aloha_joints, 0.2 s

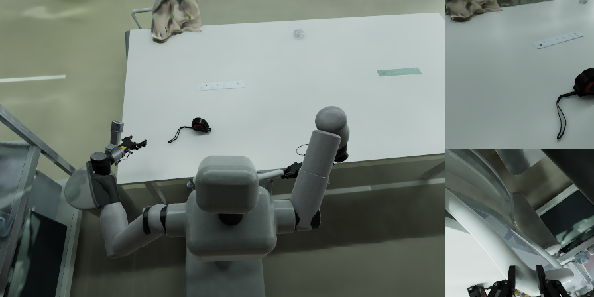R joints 125 17 143 -105 -56 45 -65, 268 -280 138, -5 70 -71, -82 38 43, 25. L joints 10 39 -27 -98 -15 39 -51, 468 423 146, 76 -32 -57, -38 -93 1, 70. Camera -191 42 1243, 48 -3 -88, -3 -100 2
[0.170, 0.679, -0.470, -1.704, -0.259, 0.672, -0.885, 1.00, 2.181, 0.300, 2.502, -1.825, -0.986, 0.782, -1.136, 0.35]

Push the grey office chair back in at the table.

[0.170, 0.679, -0.470, -1.704, -0.259, 0.672, -0.885, 1.00, 2.155, 0.282, 2.537, -1.849, -0.920, 0.779, -1.168, 0.34]
